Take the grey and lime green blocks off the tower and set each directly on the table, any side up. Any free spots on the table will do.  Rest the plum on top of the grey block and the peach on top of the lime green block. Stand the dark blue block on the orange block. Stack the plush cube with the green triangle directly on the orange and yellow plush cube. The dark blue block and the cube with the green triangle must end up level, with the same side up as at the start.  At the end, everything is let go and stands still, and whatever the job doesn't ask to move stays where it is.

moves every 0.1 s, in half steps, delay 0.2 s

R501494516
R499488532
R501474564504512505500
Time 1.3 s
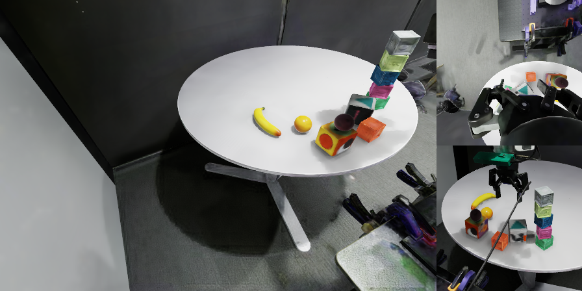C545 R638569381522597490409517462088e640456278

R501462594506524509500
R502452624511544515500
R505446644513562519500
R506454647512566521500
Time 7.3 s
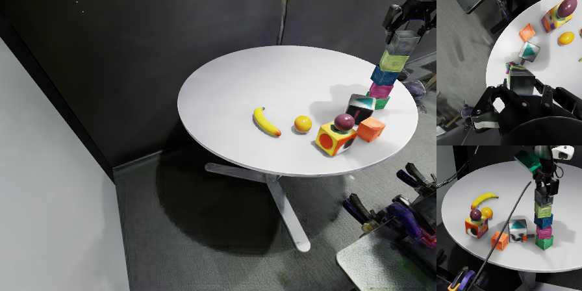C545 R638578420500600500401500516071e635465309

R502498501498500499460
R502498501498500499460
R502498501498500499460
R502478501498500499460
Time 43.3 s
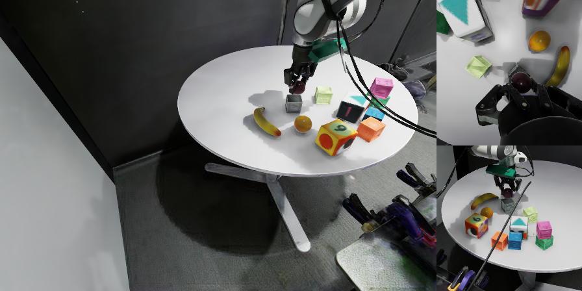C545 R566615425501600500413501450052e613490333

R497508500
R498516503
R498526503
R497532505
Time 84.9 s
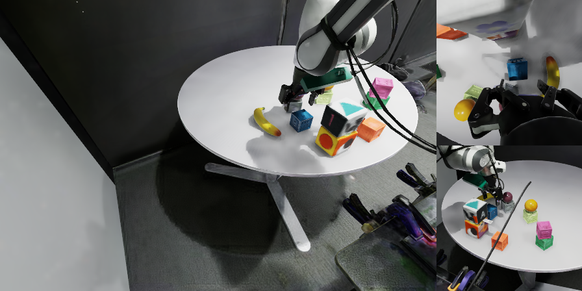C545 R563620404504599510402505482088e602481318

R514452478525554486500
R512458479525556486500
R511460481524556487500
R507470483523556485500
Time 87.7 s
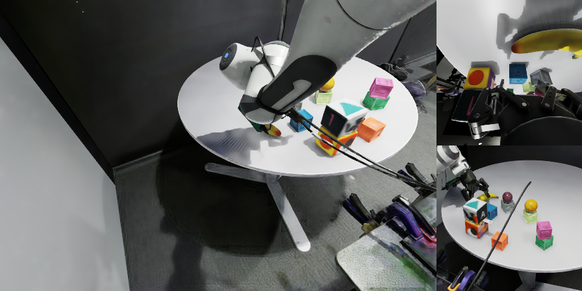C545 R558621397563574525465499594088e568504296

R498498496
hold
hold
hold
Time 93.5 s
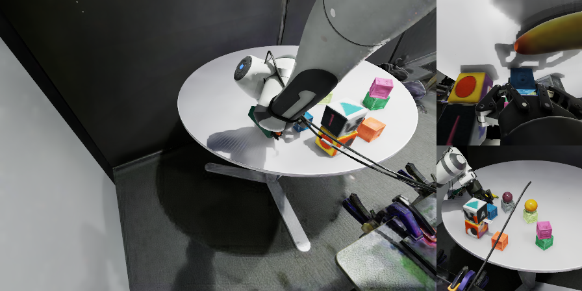C545 R567631400563574524465500594054e568508300

R505388496492498514490
R521366498482496532490
R540358496473494545490
R561374494466492557490
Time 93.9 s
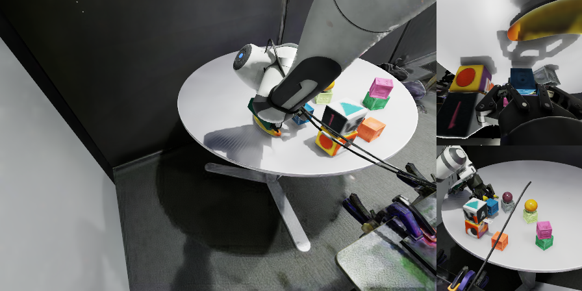C545 R567622402562575524465498594054e570503299

R571396497464490568490
R578422494466490572490
R577440492468488573490
R572456485472488571490
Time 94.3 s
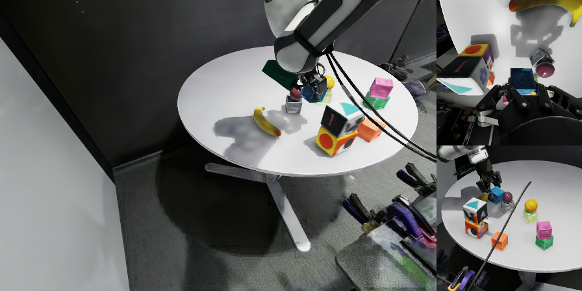C545 R576604406543589513465503594054e586484302

R568464485474488570490
R567472479475488569490
R569478476479488566490
R570484461478488565490
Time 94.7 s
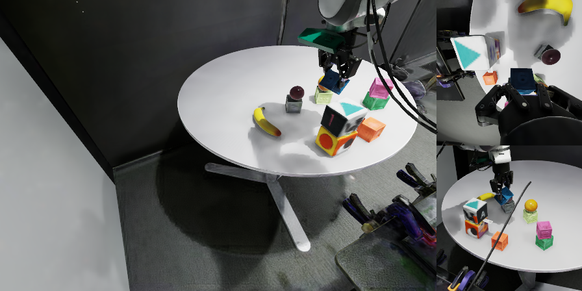C545 R590599406511599497462507592054e605472308

R568488450479488564490
R563492439479490564490
R562496431479490564490
R560506423477492563490
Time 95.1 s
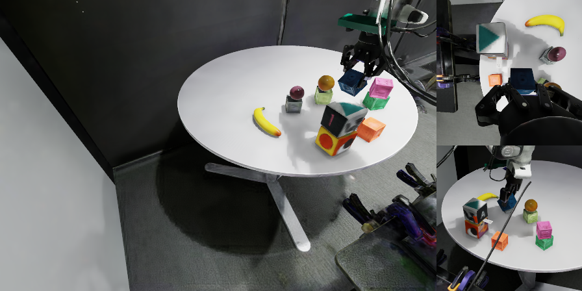C545 R602599401479596483457506590054e618470312

R561516418479492561490
R556544422482494556490
R551572428483494552490
R532582452486496537490
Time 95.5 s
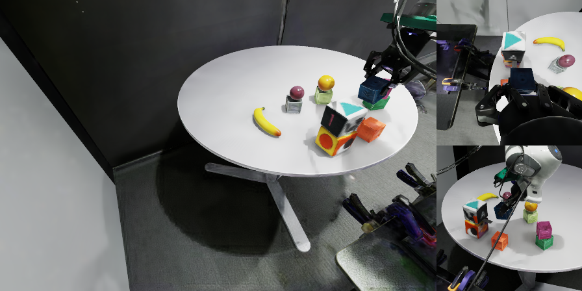C545 R612599389450581470453504588054e626471317

R519582474491496523490
R505558496496496512490
R499530509499496504490
R498510513
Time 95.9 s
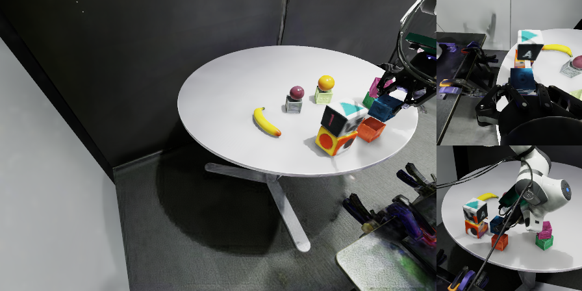C545 R618610380436568464452501588054e630477326

R502498514
R505496511
R506498509
R507500505
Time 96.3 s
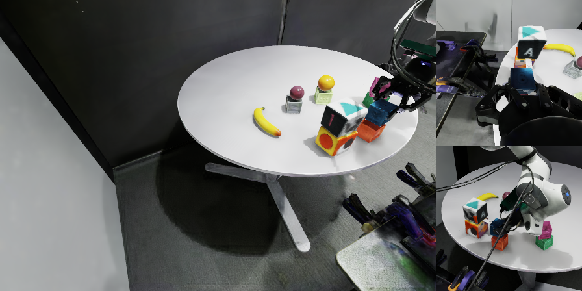C545 R616612380436567462450501587054e629480329

R506500502
hold
hold
hold
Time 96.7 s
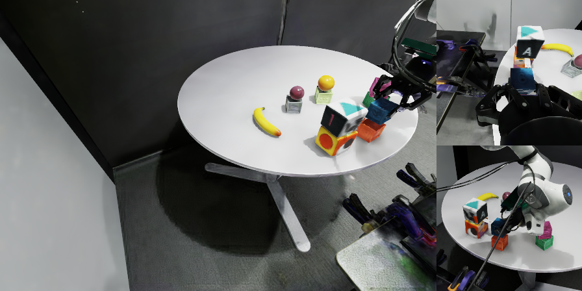C545 R617612381435567463451501587054e630480329

hold
hold
hold
hold
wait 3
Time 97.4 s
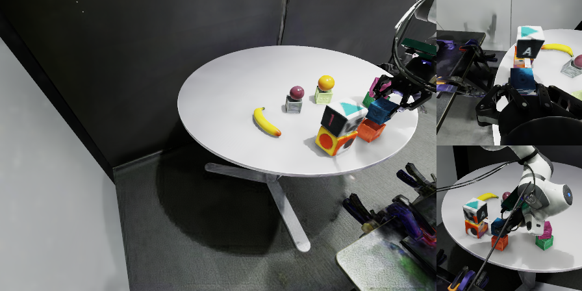C545 R617612381435567463451500587054e630480329

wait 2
R497508500
R494516501
R494526501
R495534504
R497534505
R497532508
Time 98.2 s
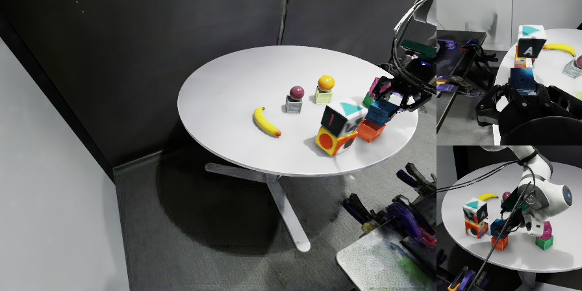C545 R617613381436567462450501586054e630480330

R497524510
R495516514504504501490
R497510515504504501490
R495508514504506501490
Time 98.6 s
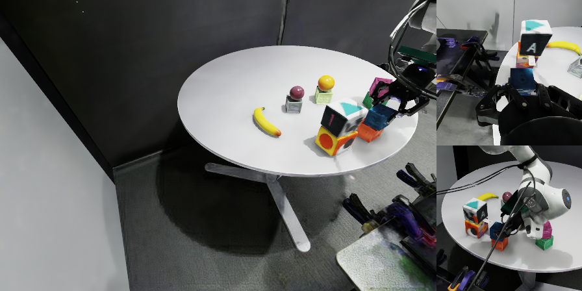C545 R617617380437566460448502586054e630482332

R495508514504506501490
R495508511504506501490
R496506509
R498506503
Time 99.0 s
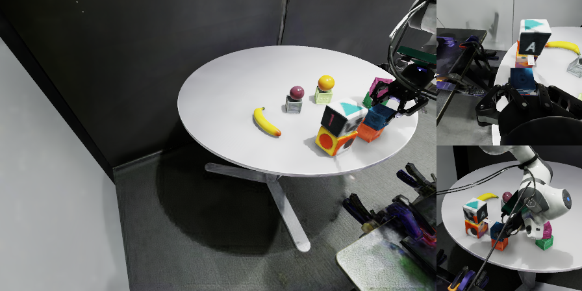C545 R617617381436566461449501586054e630483332

hold
hold
R498502499500500500534
R498502499500500500534
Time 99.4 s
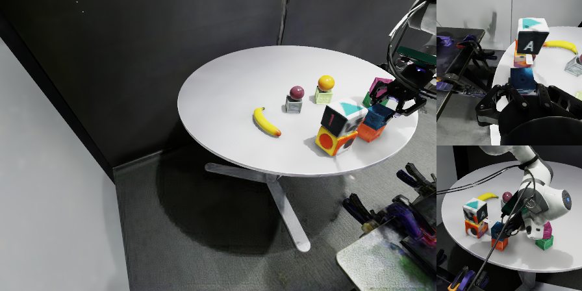C545 R617617381435567463450500587054e630483332

R498502499500500500534
R500500497500500500526
R502498497500500500518
R502496497500500500509
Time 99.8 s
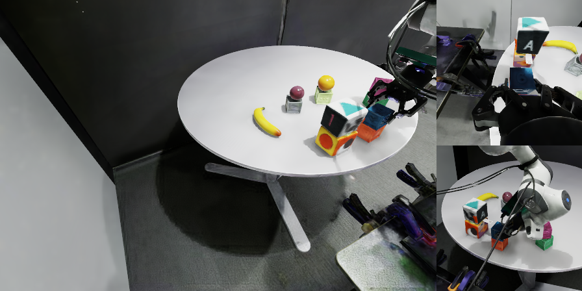C545 R616618382435567463451500587074e630483332

R501484498
R501474498
R501452498
R501430498
R502404494
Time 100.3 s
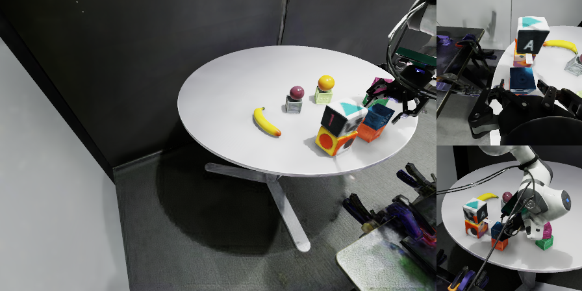C545 R616618382435567463451500587088e630483332

R504384488
R502380484
R501384481494500498500
R498404479494500498500
